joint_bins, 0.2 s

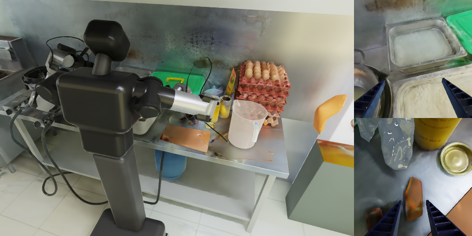R joints -37 -66 47 -119 -34 88 13, 373 -346 18, 37 -36 -86, -70 -72 0, 44. L joints -15 48 30 -132 58 87 83, 447 319 276, 81 -21 -54, -27 -96 -3, 103. Camera -718 -509 886, 77 19 -61, 24 -97 0

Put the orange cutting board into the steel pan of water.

126 124 126 123 122 132 128 109 128 128 128 128 128 128 128 255
